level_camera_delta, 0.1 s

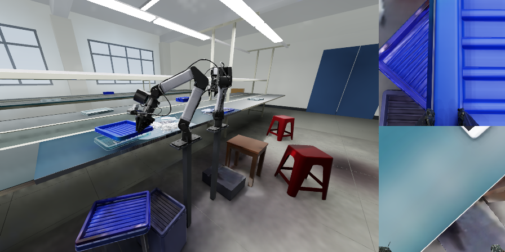R 219 126 1306, -3 86 51, 100 0 6, 50. L -273 247 659, -36 76 -54, -82 3 58, 14. Camera 371, 0 32 95, 100 0 0

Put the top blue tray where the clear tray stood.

R500500500500500500500 L496499543502521500486
